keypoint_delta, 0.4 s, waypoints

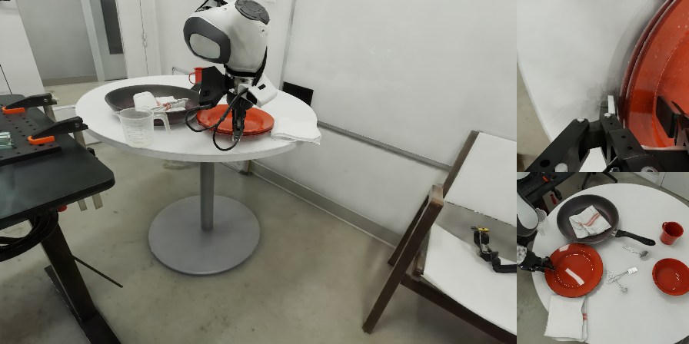R -32 313 714, -6 92 38, -10 -38 92, 43. Camera 340, 6 53 85, 99 -11 0

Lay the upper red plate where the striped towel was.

R500507505506503493505501502
